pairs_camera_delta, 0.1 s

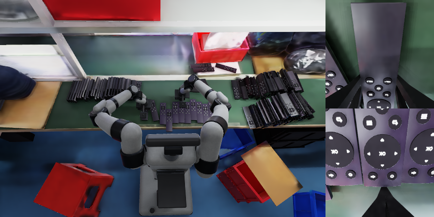R 133 -62 1352, -1 45 89, -100 -3 0, 0. L -126 6 1320, 0 45 89, -100 0 1, 41. Camera 1194, 1 -45 -89

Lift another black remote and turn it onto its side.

R: position x=+3 y=+17 z=-8 rotation rx=-0.5 ry=+0.7 rz=+0.0 | L: grip=-9
